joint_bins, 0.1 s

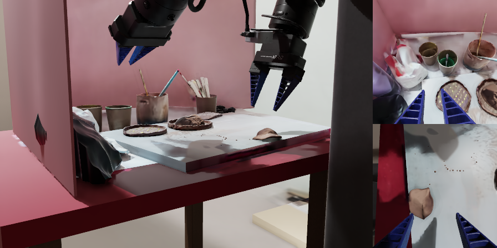R joints -59 -39 97 -110 -34 45 -75, 206 -5 88, 5 42 -90, 100 -3 4, 62. L joints -9 57 -51 -121 -23 54 7, 383 227 182, 82 -4 -58, -5 -100 0, 26. Camera -396 696 215, 76 -62 -18, -63 -78 0

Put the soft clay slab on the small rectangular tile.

123 132 134 131 119 126 119 164 128 128 128 128 128 128 128 65
